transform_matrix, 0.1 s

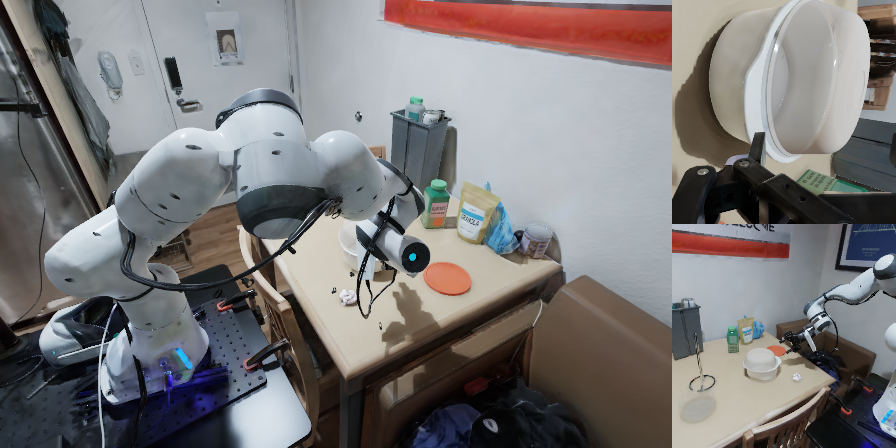R 625 45 167, 35 77 -54, 22 50 84, 88. Camera 56 -615 847, 43 70 -58, 85 -53 0
matrix: -0.912 0.216 0.348 0.625 0.410 0.496 0.766 0.045 -0.008 0.841 -0.541 0.167; gripper: 0.088

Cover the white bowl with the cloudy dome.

matrix: -0.912 0.237 0.335 0.601 0.410 0.521 0.749 0.013 0.003 0.820 -0.572 0.197
